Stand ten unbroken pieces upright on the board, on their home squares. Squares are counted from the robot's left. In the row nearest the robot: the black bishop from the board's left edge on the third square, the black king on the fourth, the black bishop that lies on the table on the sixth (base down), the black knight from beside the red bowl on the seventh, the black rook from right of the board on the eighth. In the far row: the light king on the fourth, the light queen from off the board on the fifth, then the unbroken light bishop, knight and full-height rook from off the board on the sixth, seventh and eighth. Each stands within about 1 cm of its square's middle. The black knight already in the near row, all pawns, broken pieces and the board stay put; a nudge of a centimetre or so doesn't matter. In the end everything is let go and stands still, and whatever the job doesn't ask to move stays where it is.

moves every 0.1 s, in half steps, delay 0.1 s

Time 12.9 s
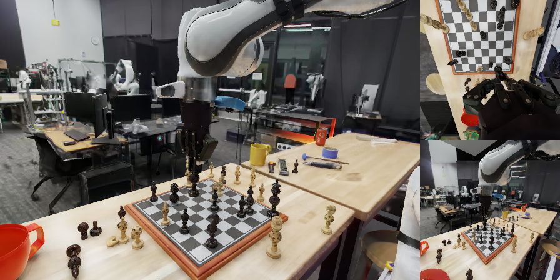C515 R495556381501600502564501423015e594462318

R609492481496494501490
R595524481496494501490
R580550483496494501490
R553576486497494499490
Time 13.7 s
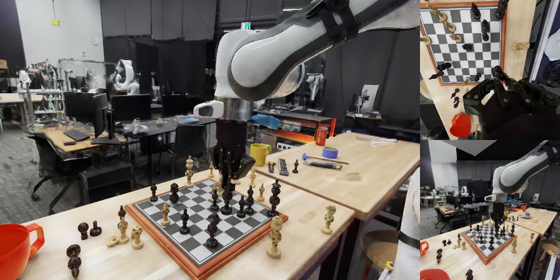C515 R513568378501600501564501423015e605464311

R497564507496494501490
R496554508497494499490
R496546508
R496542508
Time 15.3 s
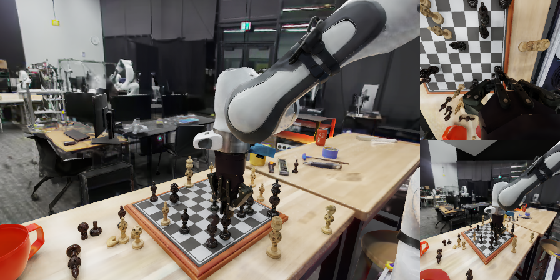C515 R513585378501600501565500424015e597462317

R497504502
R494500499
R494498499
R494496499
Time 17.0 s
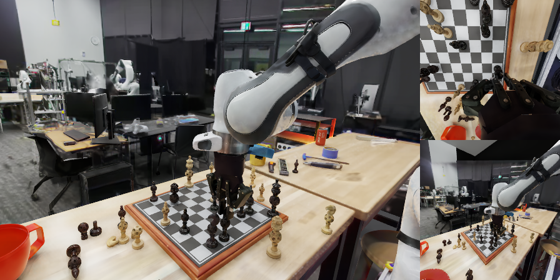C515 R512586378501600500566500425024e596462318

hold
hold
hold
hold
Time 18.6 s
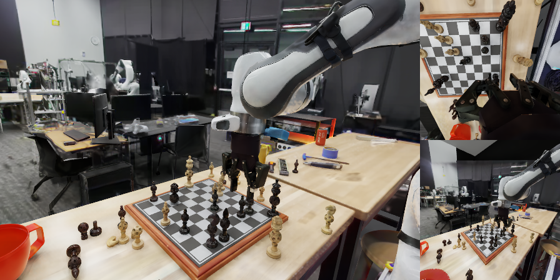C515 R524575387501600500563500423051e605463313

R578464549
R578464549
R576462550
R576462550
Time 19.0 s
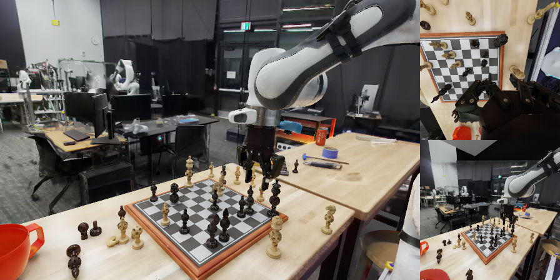C515 R536571396501600500563499423051e609464310

R576464550
R576476550
R578488549500494500500
R564514539500494500500
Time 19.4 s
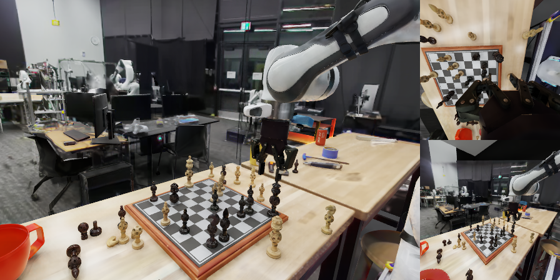C515 R546569403501600500563500422051e610465309

R549532530
R530538521
R515546516501494502500
R508544512501494502500
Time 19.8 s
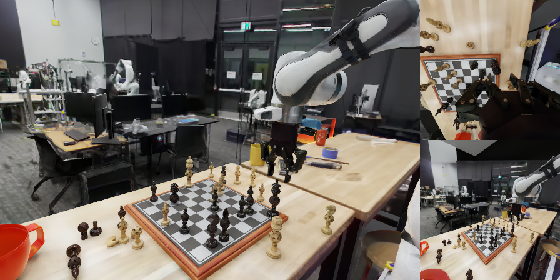C515 R553572406501600499563499422051e610465310

R504540509503494501500
R504534509503494501500
R501526509503494501500
R504522509
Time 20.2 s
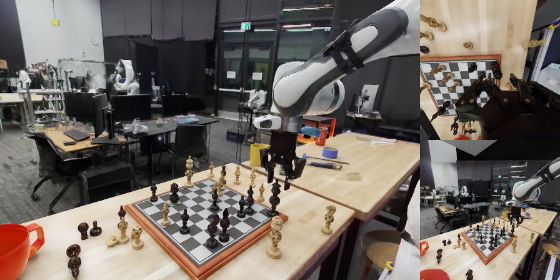C515 R553578407501600499563498423051e608464313

R504520509504494502500
R504520509502496503500
R503522508
R503516508
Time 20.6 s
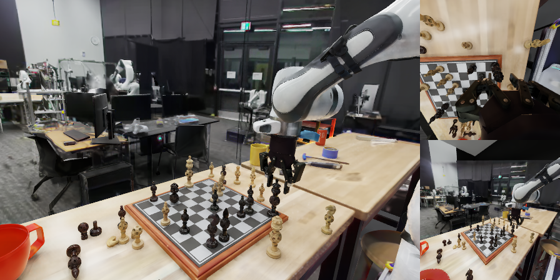C515 R554581407501600499563498423051e607463315

R501510509503494501500
R500504507504494502500
R500502507504494502500
R500500507504494502500
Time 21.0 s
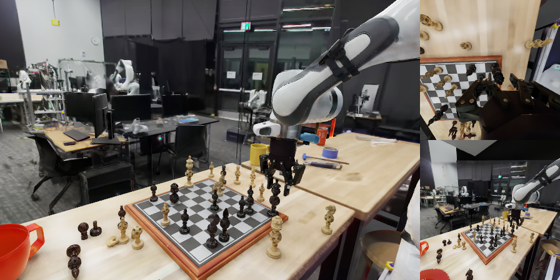C515 R554582407501600499563498423051e606463315

R502500506504494502500
R502502506
R502502503
hold
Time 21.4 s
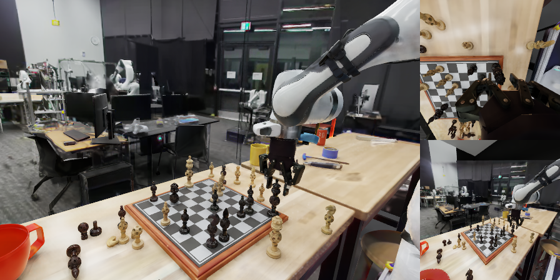C515 R553583408500600500565500424051e606463315

hold
hold
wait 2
R497498502
R496498505
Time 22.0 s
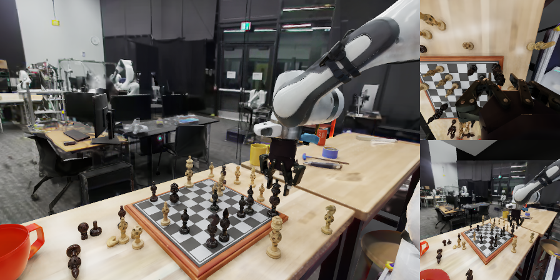C515 R554583408500600500565500424051e606463315

R497498507500502500460
R499498506497502499460
R498498504497502499460
R498498504497502499460
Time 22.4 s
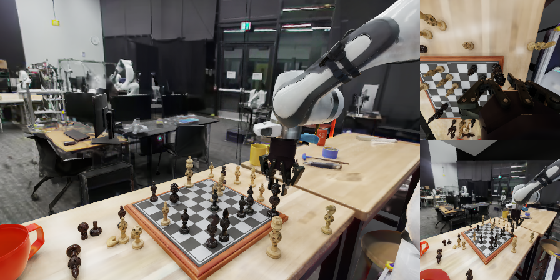C515 R554583408500600501565500424031e606463315

R498500504497500499469
R498500504497500499474
R498500504497500499474
R498500504497500499474
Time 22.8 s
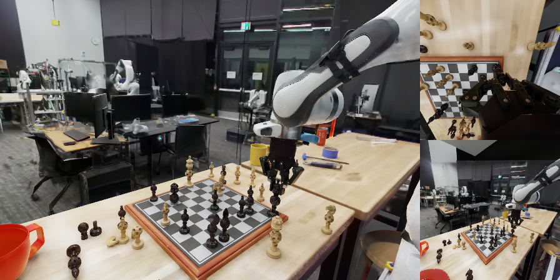C515 R554583408500600501565500424026e605463316

hold
hold
R498500497
R498500494
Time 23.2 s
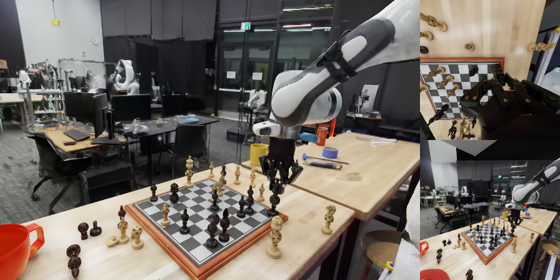C515 R554583409501600501565500424026e605463316

R498500494
R498500494
R497458495
R498416497
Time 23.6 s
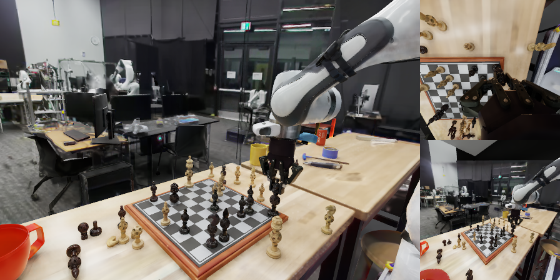C515 R554583409501600499565499424026e605463316

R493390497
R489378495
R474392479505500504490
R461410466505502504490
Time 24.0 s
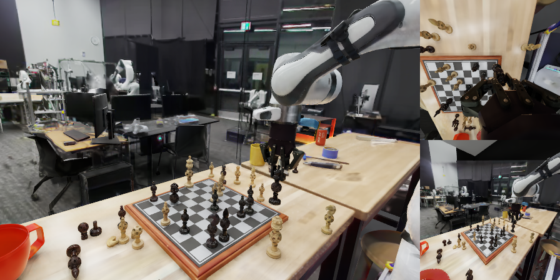C515 R553568409501600498566498425026e608464312

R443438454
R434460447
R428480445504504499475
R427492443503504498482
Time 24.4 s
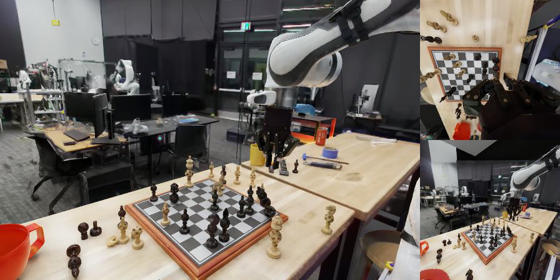C515 R545561403500600498567499426014e611465309

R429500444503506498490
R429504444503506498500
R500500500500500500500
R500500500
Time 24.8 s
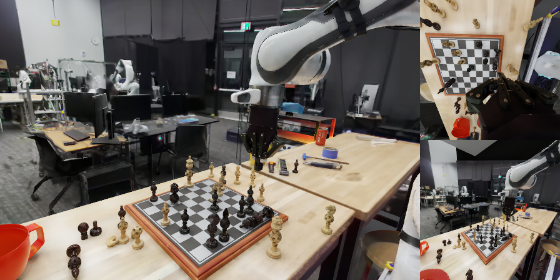C515 R533560395500600499568499427000e611465309

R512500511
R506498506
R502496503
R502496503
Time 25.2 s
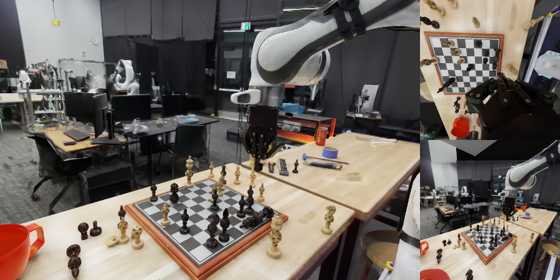C515 R534561395500600498568498426000e611465309

R497514499514504493540
R492530496526508488540
R488546493536510481540
R489558495543512479538
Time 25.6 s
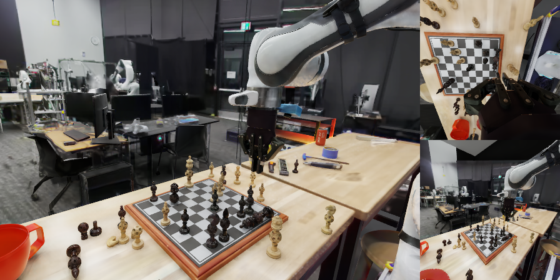C515 R532563394504600503567500425019e610465308

R493562497548514478530
R496562501549514480521
R495556503546514482513
R496550505542512484500
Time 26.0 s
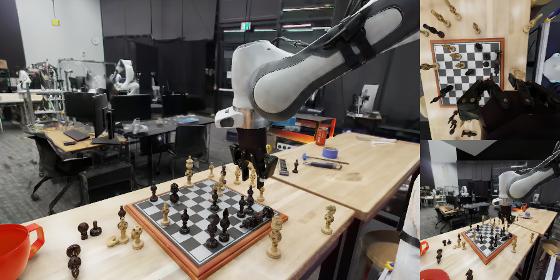C515 R531570392515597520564506423047e606465306

R496542508537510487500
R499528513527508494500
R499524513524506496500
R498520516522506497500
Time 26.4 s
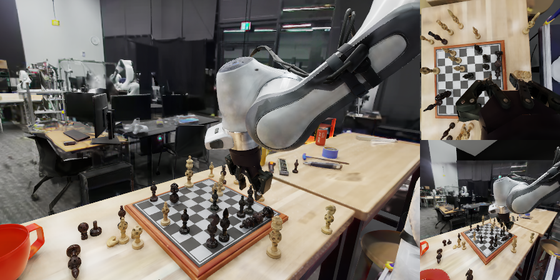C515 R530576390523592532561512422049e601464305

R497520514522504497500
R497522509522504497500
R497524509522504497500
R497524509521504496500
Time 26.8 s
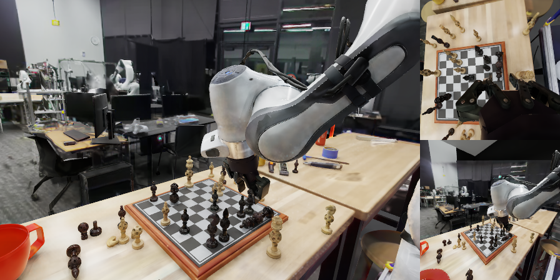C515 R529578390527589538560515421049e598464306

R498518511516502499500
R498514511513502501500
R500508514511500502500
R500504514509500503500
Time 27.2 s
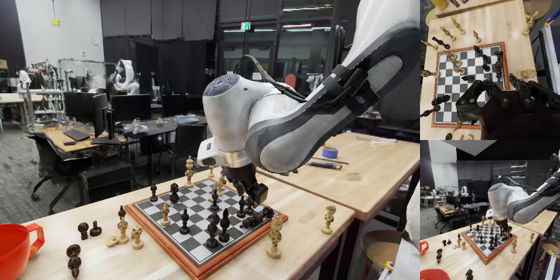C515 R529580389530586541559517421049e596463307

R500502514509500503500
R499502513509500503500
R501504509507500503500
R502506506
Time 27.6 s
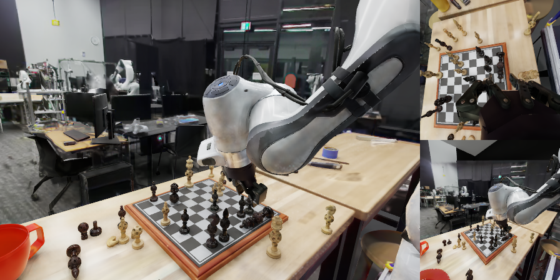C515 R528580391529585544559520422049e595463306

R501504502
hold
hold
hold
